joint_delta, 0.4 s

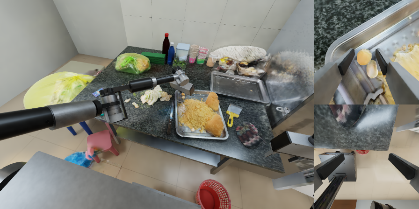R joints 128 -72 -84 -108 17 145 -2, 464 -424 103, 3 -2 -100, 2 -100 2, 82. L joints -146 -105 152 -37 -30 58 -31, 829 23 21, 43 -20 -88, -36 -93 4, 38. Torso joints 530. Base. Head 16 50. Camera 141 20 658, 63 19 -75, 28 -96 0

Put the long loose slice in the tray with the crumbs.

L504518470422518575481499 B500500499 E500500
